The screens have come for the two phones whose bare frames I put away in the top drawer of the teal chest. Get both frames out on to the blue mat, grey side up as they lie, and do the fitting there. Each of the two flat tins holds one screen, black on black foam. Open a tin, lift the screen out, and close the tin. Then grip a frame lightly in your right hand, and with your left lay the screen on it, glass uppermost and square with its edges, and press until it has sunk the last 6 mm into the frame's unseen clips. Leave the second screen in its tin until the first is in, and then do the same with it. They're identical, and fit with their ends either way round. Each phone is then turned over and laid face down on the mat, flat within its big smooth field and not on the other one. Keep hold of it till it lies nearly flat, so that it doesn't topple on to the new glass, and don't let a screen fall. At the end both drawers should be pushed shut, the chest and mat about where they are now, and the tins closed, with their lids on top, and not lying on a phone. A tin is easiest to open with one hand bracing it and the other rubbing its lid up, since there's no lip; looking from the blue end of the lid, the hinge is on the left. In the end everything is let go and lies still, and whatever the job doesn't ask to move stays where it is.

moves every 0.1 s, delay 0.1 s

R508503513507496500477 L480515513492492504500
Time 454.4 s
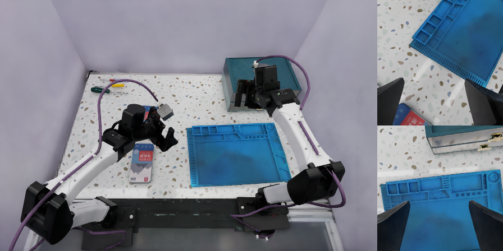C559 R558677385496572569600507499087 L482691356573549547558490419087

R516506527513492500477 L460529525484484508500
R525513532516491499484 L444538538478478511500
R531509536519492499500 L439536545477475511500
R529505536521492498500 L442530544479476510500
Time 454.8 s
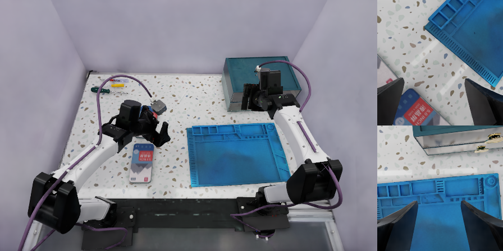C559 R566688389495571571600506502064 L468702366559565549574482435087

R529503535521491498500 L444528542480476510500
R530502535521492497500 L444529540479476510500
R531504536520492497500 L443531539478476510500
R531511534518493497500 L443530540478476510500
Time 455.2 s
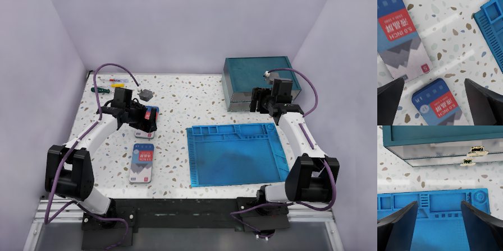C559 R578695395493562578600505505064 L450712380539580546589480458087

R532518532515493497500 L444530540479476509500
R529518527513494497500 L451525538482479508500
R527514524511495497500 L457521535485481506500
R519507520510496498500 L468514527489486505500
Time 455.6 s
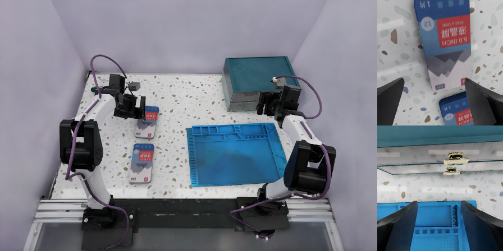C559 R588706400492558581600504507064 L434722395523590537597483482087

R514503516508497498500 L477508522493489503500
R507497512508497498500 L487503510495493502500
R503494510507497498500 L494499503497496501500
R501493508506497499500 L497498499498497500500
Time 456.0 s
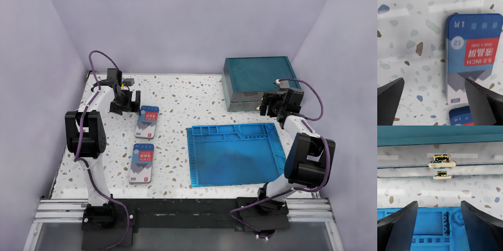C559 R591709402492556582600503508064 L429725400517592534598485490087

R501492507505498499500 L498497499
R501493507504498499500 L498497500
R501494506504498499500 L498497500
R501495506504499499500 L498497501
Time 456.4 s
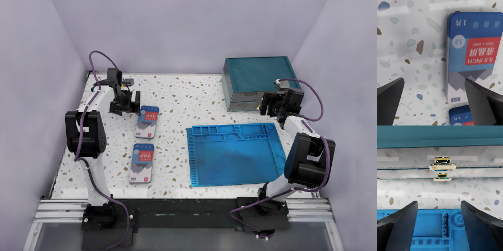C559 R591708403491555583600503509064 L429725399517593533598485491087

R501495504503499499500 L498497502
R500497503 L499498502
hold
hold
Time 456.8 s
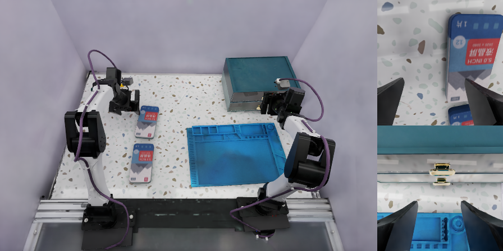C559 R592707404490552585599502510064 L428724400517593534599485492087

hold
hold
R501501508
R502503516499501500500
R502502523
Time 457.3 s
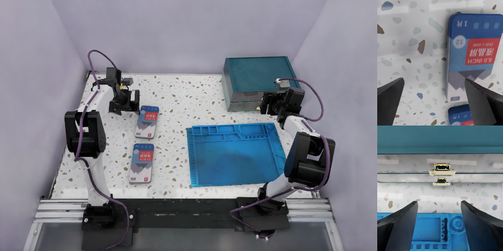C559 R592709404490554584599502510064 L428724400517593534599485493087

R502495528
R502489526503502499500
R500487524503502499500
R498488520503501500500
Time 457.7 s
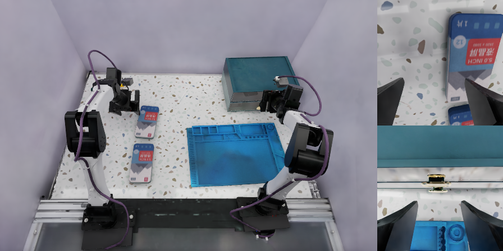C559 R593711411490555583599502510064 L428724400517593534599485493087

R497489519
R498490515
R497490513
R497489511
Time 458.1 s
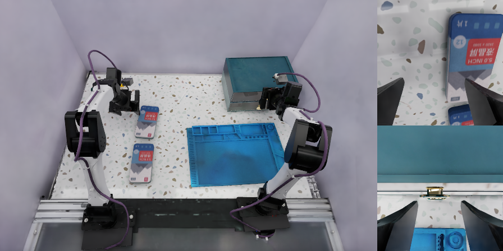C559 R593711414490554583599502511064 L428724400517593534599485493087

R497488509
R497489508
R497490507
R497490507
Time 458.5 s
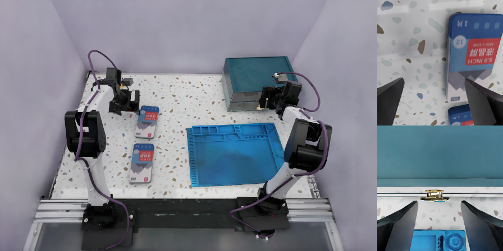C559 R593711414490554584599502511064 L428724400517593534599485493087

R497490507
R497491506
R499495503
hold
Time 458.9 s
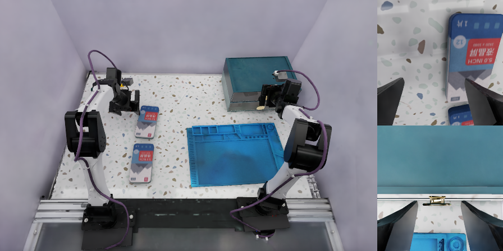C559 R592708416490552585599502510064 L428724400517593534599485493087

hold
hold
hold
R500501499499500500461
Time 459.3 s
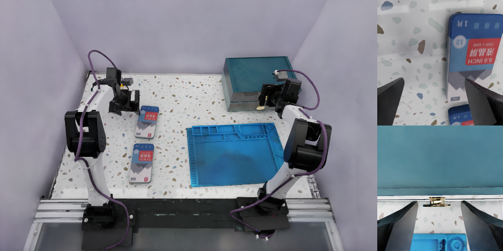C559 R593708416491552585600502509064 L428724400517593534599485493087

R500501499499500500461
R500501499500500500472
R501500499500500499487
R501500499500500499486
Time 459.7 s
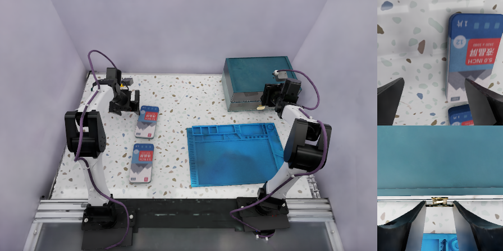C559 R592708416490552585599503510039 L428724400517593534599485493087

R501500499500500499486
R501500500
hold
R501500496
R500501492
R500502488
R500503483
R500503484
R500503487
R500503492
R500502493
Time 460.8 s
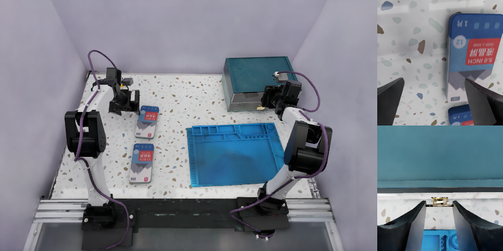C559 R592708414490552585600503509039 L428724400517593534599485493087

R500503493
R500503493
R500502494
R500502496
